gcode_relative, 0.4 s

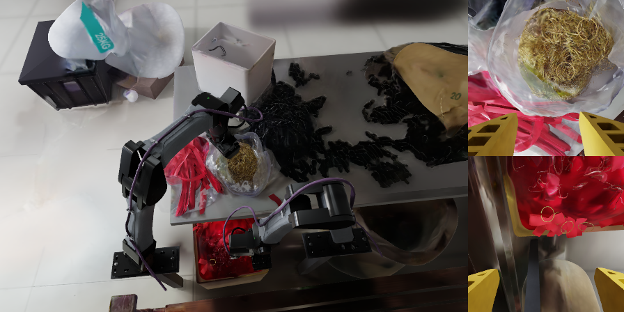R 22 -62 -84, 8 -1 -100, 100 3 8, 83. L 315 26 154, 13 -11 -99, -83 -56 -4, 52. Camera -186 32 915, 52 -4 -85, -9 -100 -1

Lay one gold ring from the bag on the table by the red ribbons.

T1 G91 G1 X2.6 Y1.2 Z-15.2 A0.0 B0.0 C0.0 S82.6
T2 G91 G1 X0.5 Y-5.5 Z-3.3 A0.1 B0.5 C-0.9 S50.9
